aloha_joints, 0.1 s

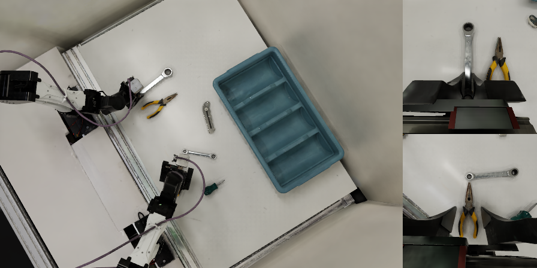R joints 38 71 26 -3 -4 -4, 223 -122 37, 49 46 -74, 69 -73 0, 66. L joints -34 67 8 20 -34 -24, 255 239 24, 85 11 -51, 13 -99 -1, 19. Camera 294 -176 1340, 6 10 -99, 85 -52 0
[-0.589, 1.170, 0.145, 0.345, -0.602, -0.427, 0.22, 0.657, 1.247, 0.460, -0.055, -0.070, -0.078, 0.77]

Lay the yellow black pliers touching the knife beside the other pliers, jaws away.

[-0.589, 1.170, 0.145, 0.345, -0.602, -0.427, 0.00, 0.666, 1.314, 0.428, 0.073, -0.051, -0.059, 0.77]
